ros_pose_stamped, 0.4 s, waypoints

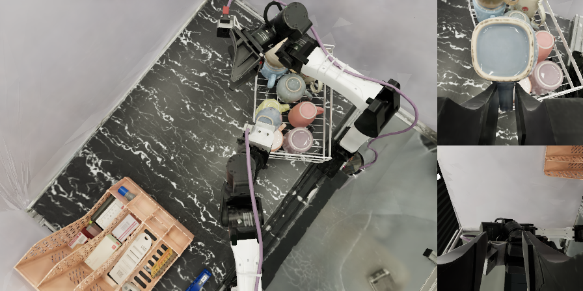R 406 -142 414, 24 97 6, -3 6 -100, 40. L 268 -99 326, 22 -90 -37, -94 -29 15, 13. Camera 278 68 1057, 9 -10 -99, -78 -62 0
right_pose: {position: {x: 0.4056, y: -0.1421, z: 0.4138}, orientation: {x: -0.680, y: 0.097, z: -0.073, w: 0.723}}
right_gripper: {position: 0.0398}
left_pose: {position: {x: 0.2683, y: -0.0988, z: 0.3262}, orientation: {x: 0.690, y: -0.457, z: 0.411, w: 0.382}}
left_gripper: {position: 0.0132}

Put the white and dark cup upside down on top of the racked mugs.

right_pose: {position: {x: 0.4044, y: -0.1413, z: 0.4136}, orientation: {x: -0.680, y: 0.092, z: -0.076, w: 0.724}}
right_gripper: {position: 0.0399}
left_pose: {position: {x: 0.2422, y: -0.1040, z: 0.2945}, orientation: {x: 0.692, y: -0.589, z: 0.307, w: 0.282}}
left_gripper: {position: 0.0000}
